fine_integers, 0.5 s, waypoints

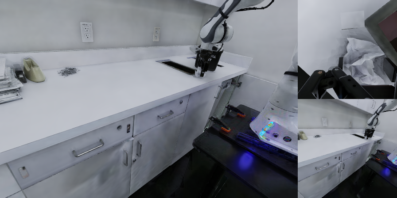R 474 -192 17, -1 0 -100, 74 -68 0, 68. Camera 28 756 327, 60 -63 -49, -67 -73 10
47404,-19241,1744,-28749,-12629,96,6822

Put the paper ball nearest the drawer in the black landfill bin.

48408,-21307,17441,-28144,-14171,114,2808
